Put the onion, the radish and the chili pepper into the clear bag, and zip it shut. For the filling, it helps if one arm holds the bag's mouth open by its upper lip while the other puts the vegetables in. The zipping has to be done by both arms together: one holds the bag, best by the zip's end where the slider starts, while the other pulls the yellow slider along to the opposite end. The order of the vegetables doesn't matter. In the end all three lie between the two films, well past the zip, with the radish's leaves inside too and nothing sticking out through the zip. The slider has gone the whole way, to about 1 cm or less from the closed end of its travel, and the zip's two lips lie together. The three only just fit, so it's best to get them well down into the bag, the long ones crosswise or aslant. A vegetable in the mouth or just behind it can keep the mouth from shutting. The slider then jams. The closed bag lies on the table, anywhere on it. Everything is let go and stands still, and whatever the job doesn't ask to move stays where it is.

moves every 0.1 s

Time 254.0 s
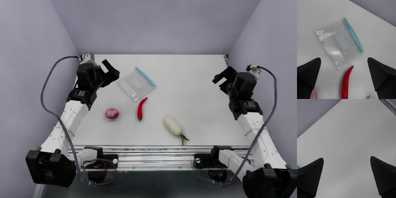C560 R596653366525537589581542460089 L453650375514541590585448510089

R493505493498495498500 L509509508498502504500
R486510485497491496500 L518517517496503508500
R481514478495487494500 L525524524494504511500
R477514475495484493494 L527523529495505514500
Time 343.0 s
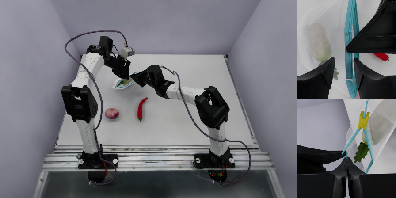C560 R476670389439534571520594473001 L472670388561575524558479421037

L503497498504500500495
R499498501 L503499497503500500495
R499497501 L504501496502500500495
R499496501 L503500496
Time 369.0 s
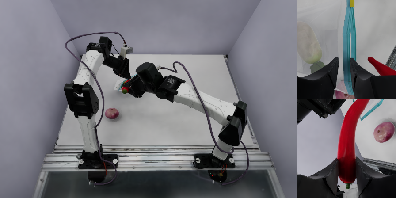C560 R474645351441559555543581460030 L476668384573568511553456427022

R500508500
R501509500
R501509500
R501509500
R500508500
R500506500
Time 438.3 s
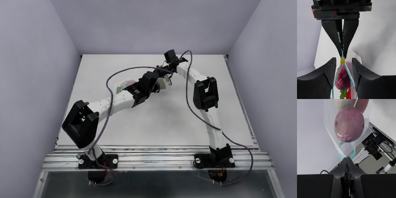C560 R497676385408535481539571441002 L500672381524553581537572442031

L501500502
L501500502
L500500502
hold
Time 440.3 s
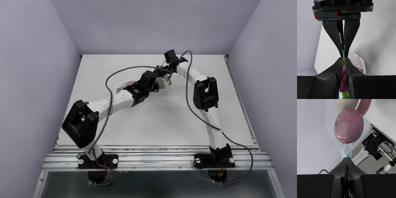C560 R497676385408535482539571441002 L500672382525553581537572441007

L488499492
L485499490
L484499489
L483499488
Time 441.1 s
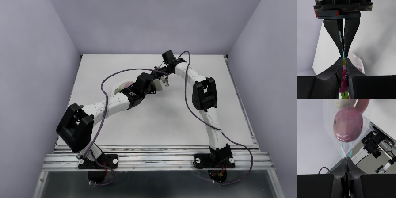C560 R494676382408534479540570441002 L497672379529551581538571441007

R506501506 L479500488499498504495
R506501507 L477501488498497504495
R506502508 L476501488498497505495
R507502508502502499498 L475502487498497505495
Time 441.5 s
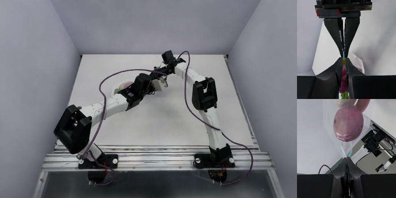C560 R494675381408533478540570441002 L497671379531550581539571441007

R507503509502503499498 L473502486498496506495
R508503510502503499498 L472503486498496506495
R508504512503504499498 L473503488498495506495
R509504513503504498498 L474504489498495507495
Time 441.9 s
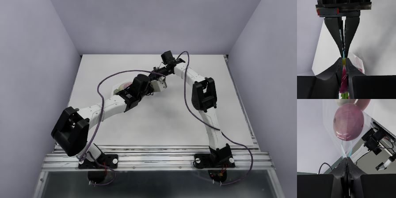C560 R493675380408532476540570441002 L496671377532549581539571441007

R510505514503505498498 L475504490497495507495
R510505515503505498498 L475504491497495507495
R510505515503505498498 L475504491497495507495
R510505515503504498498 L475504491498495507495
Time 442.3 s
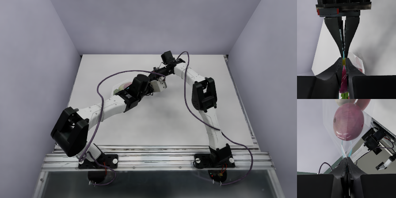C560 R493675380408532476540570441002 L496671377533549581539571441007

R509505515504504498498 L476505491498494507495
R510506515504505497498 L476506492497494507495
R510506516504505497498 L477506493497494507495
R510506516504505497498 L477506493497494508495
R510506516504505497498 L477506493497494508495
R510506516504505497498 L477506493497494507495
R510506516504505497498 L477506493497494507495
R510506516504505497498 L477506493497494508495
R510506516504505497498 L477506493497494508495
R510507516504505497498 L477506493497494507495
R510506516504505497498 L477506493497494507495
R510507516504505497498 L500500500500500500495
R510506516504505497498
R510506516504505497498
R510507516504505497498
R510506516504505497498 L502502504499498502495
R510507516504505497498 L505503508499497504495
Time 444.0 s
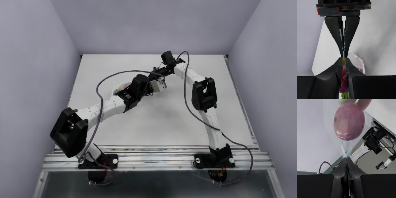C560 R494674380408531476540570441002 L496670377533549581539571441007

R510507516504505497498 L506503509499496504495
R507507513504504497498 L505504508498495506495
R502506508503503497498 L502505506498494506495
R498506505503502498498 L500506505498493507495
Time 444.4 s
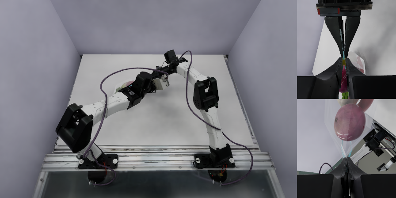C560 R497674383407532479538570440002 L500670380533550580538571440007

R496506503503501498498 L499507505498492507494
R495504500 L497506503498493506495
R495503498 L496504501499494505494
R495502496 L496503499499495504514
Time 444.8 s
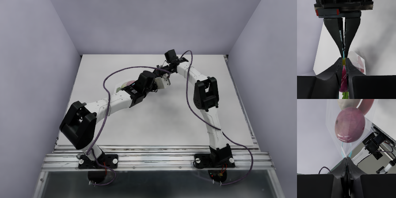C560 R497675385408534481538571441002 L500671382529552581537571441007

R495501496 L497503498499496504508
R496501496 L497503499499496503506
R496501496 L502500500
R497501495 L506498501
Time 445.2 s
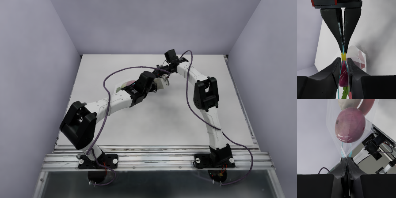C560 R497675385408534482538572442002 L497672381523554581536572441014

R497501495 L507499501
R497501496 L507498501
R498501497 L506498500501501498513
R499501498 L504498500501501499513
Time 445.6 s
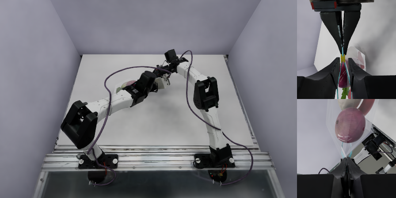C560 R497675385408534482538572442002 L498673381523554581537572441022

R500501498 L503498500501501499509
R500501498 L502498501
R499501498 L502499501
hold
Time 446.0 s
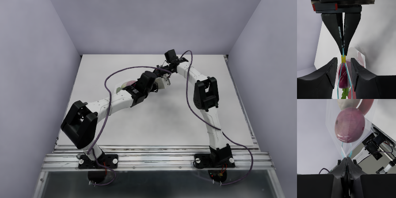C560 R497675385408534482538571441002 L498672382523553581537572442026

L502498499
L503497498
L503498497
L502498498
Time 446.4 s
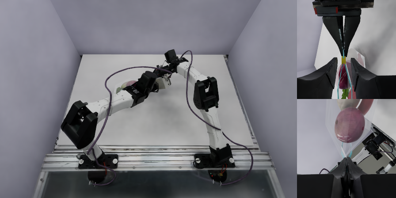C560 R497675385408534482538571441002 L499672381524553581537572442026

hold
hold
L498499499
hold
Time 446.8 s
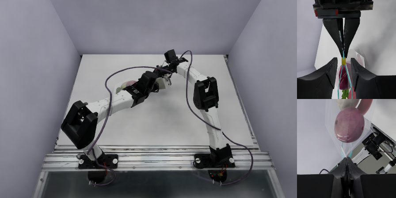C560 R497676385408534481538571441002 L500671381524553581537572442026

hold
hold
hold
hold
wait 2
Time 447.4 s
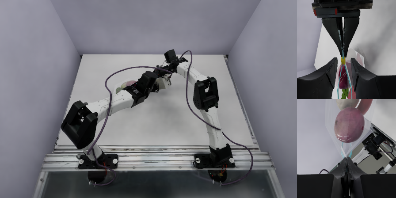C560 R497676385408534482538571441002 L499672381524553581537572441026

hold
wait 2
L502497502500500499492
L504497503500500499492
L504497503500500499494
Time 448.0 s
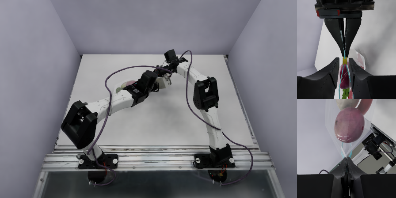C560 R497676385408534482538571441002 L500670381524553581538572442019

L503500502
L501505500499500501482
L501506500499500501482
L500504502500500501490
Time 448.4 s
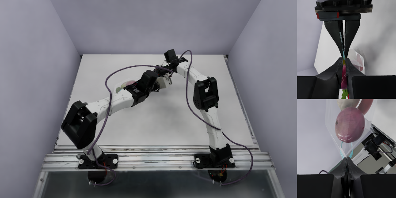C560 R496675385408534482538572442002 L500670381524553581538572441007

R501502500 L500503503501500501495
R501502500 L500503503501500501495
L501502502501500501495
L500502502
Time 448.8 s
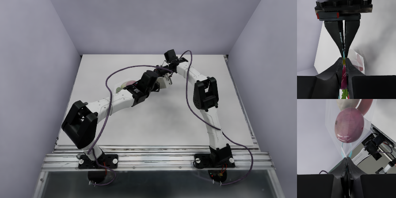C560 R496676385408534482538572442002 L500671381524553581537572441007

L500501502
hold
hold
hold
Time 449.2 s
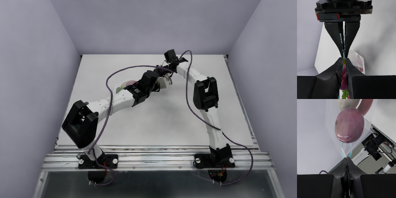C560 R496676385408534482538572442002 L501671381524553581537572442007

hold
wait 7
L498501498
L495501497
L493501495
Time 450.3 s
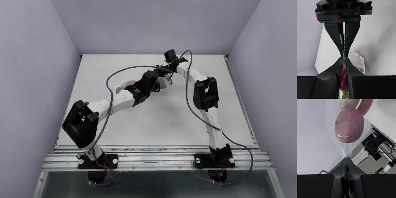C560 R496676385408534482538572442002 L501671382524552582537573442007

L491501494
L489501492
L487501491
L485501490
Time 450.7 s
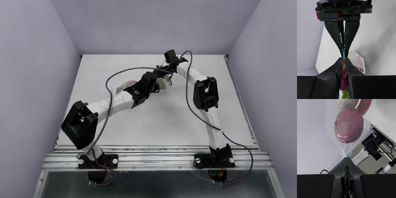C560 R497676385408534482538571441002 L500671381525551582537573443007

L484501490497499500495
L486501492497499501495
L487500494497499501495
R500498501 L489499495
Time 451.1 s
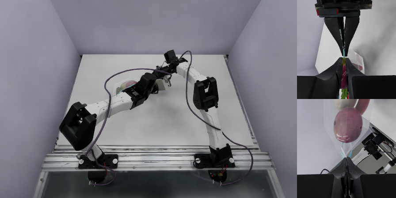C560 R496676384408535481539571441002 L499671380525551582537573443007

R500498501 L489500495
R500498501 L489500495
R499498500 L489500495
R499498500 L489499495
R500498501 L491500496
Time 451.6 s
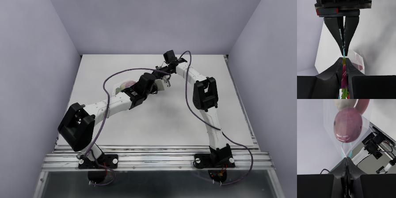C560 R495676384408535480539570440002 L498671379526552581537573442007

R501498502 L493500498
R503498503 L495500499
R503499503 L496500500
R503498503 L496500500
R503498503 L496500500
R503498503 L497500500
R503499503 L497500500
R503499503 L497500500
R503499503 L497500500
R503499503 L497500500
R502499503 L497500500
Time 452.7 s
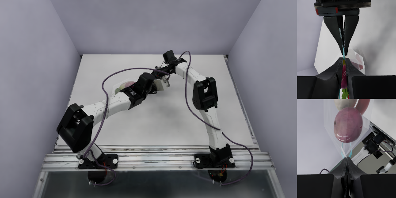C560 R495676383408534480539570441002 L498671379526553581536572441006

R502499503 L497500500
R502499503 L497500500
R502499503 L497500500
R502499503 L498501500
R502499502 L497500501
R502499502 L498501500
R502499502 L498500500
R502499502 L498501500
R502499502 L498501500
R502499502 L498500501
R502499502 L495500499
R502499502 L493501497
R502499502 L490501496
R502500502 L488501494
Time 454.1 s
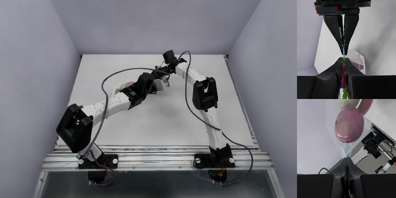C560 R495676383408533479539572442002 L497671378526553581537572441007

R502500502 L486501493
R503501503 L485501493
R504502505500502498498 L484502493
R505503507500503497498 L483503493
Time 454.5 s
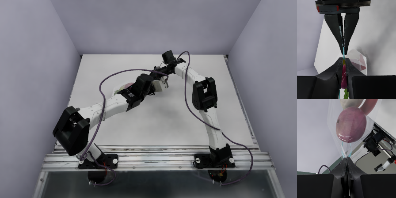C560 R494675381408531477539572443002 L496670376527552581537572442007

R506504508500504496498 L482504493
R507504510500504496498 L481504493
R508505511500505496498 L482505495499498503495
R509506512500505495498 L483505497499498503495
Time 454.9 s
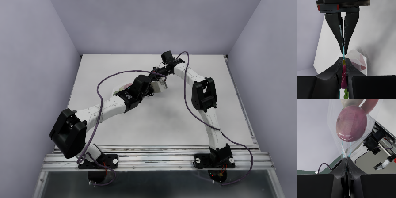C560 R493674380408530475539572443002 L495669375529551581538572442007

R510506514500506495498 L484506498499498504495
R510506514500506495498 L485506498499497504495
R510506514500506495498 L485506498499497504495
R510506514500506495498 L485506498498497504495
R510506514500506495498 L485506498498497504495
R510506514500506495498 L485506498498497504495
R510506514500506495498 L485506498498497505495
R510506514500506495498 L485506498499497505495
R510506514500506495498 L485506498499497504495
R510506514500506495498 L485506498499497505495
R510506514500506495498 L485506498498497505495
R510506514500506495498 L485506499498497505495
R510506514500506495498 L490506502498497505495
R510506514500506495498 L494506505499497504495
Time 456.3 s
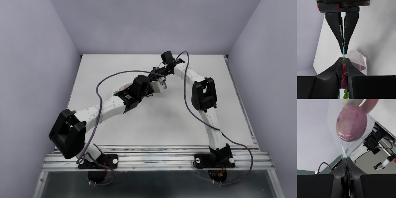C560 R493674380408530475539573443002 L495669375530550581538571441007

R510506514500506495498 L499506508499497505495
R510507514500506495498 L503506511499497504495
R510507514500506495498 L507506514499497504495
R508507512500506495498 L510507514499497504495
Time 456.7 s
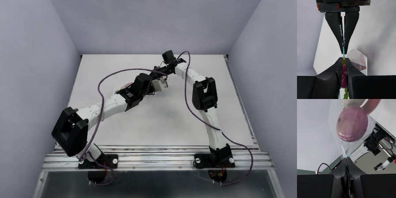C560 R495674382407530477538573443002 L497669377529552580538571440007

R505507509500505494498 L506507511499497504515
R502507506499504494498 L503507508500497503515
R500507503498503494498 L501507505500497503513
R494506497498501495498 L512504505
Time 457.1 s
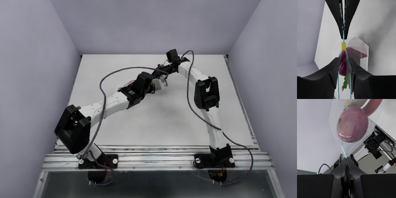C560 R499674386407530481535574442002 L494670378522555581537572441021

R488505492498500495498 L515502505502503498500
R489505493498500496498 L516502506502503497500
R490504494498500496498 L516502506502504497500
R492504495498500497498 L517501505502504497520
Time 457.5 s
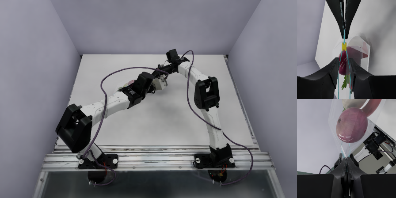C560 R499675386407532482536572441002 L493671379519555581537573442023

R493503494499499497498 L517500503501505496520
R493503494 L516497501501505496514
R495502497 L513491500502505495500
L511489500502504495500
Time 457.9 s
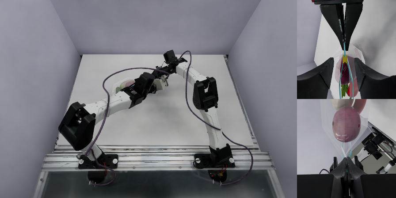C560 R496677384409537481541569440002 L495673380520555581537573442040

R503496503 L508491499502504496500
R504491502501499505498 L497494494501503498500
R502489500500498507498 L488495489
R502489500500498507498 L485497488
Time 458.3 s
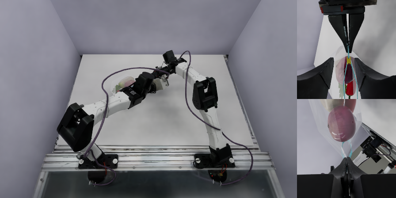C560 R495678384410539483542569441002 L496671379525553581538572442040

R502489500500498506498 L481501486500500501507
R502491499499498506498 L481505488499499501507
R502492498499498504498 L479509489498499502505
R500494497499498504498 L480509491498499502500
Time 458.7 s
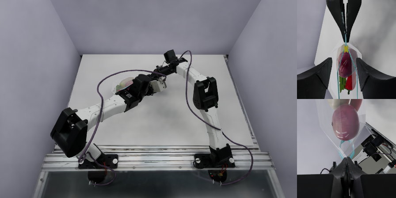C560 R496677385408536482539571441002 L493670376526552581538572442046

R499496497 L481507494
R498498498 L481508494
R499499498 L481509495
L481510494499498502500
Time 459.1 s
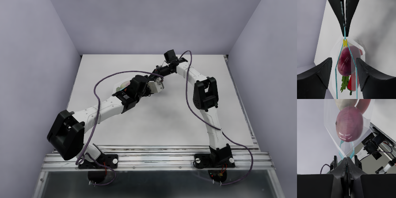C560 R496676384408534481538571442002 L490671375526552582538572442046

L481509494
L485508495
L486507496
L489506498
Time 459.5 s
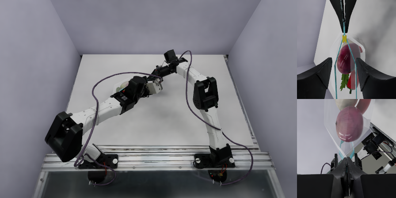C560 R496676384408534481538571442002 L489671374526552582538572442046

L489507498498499502500
L489507498498498502500
L489507498498498502500
L490506497499498502500
L492505497
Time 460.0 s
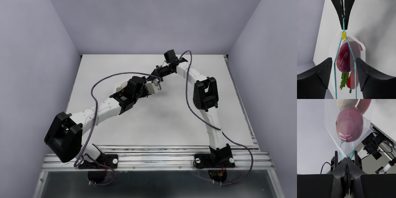C560 R496676384408534481538572442002 L487672374526552581538572442046

L495503498
L498501500
L498501500
hold
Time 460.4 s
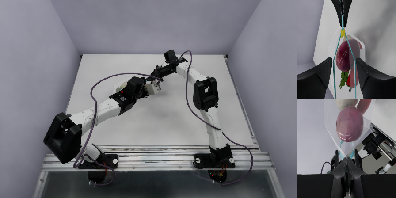C560 R496676384408534481538572442002 L486672374525553581537572442046

L499501500499500501495
L499501500499500501495
L499501500499500501492
L500500500500500500495
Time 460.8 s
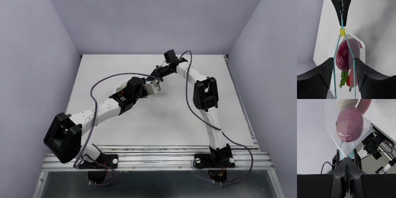C560 R496676384408534481538572442002 L486673374525553581537572441040

hold
hold
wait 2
L501499500500500500495
L501499500500500500495
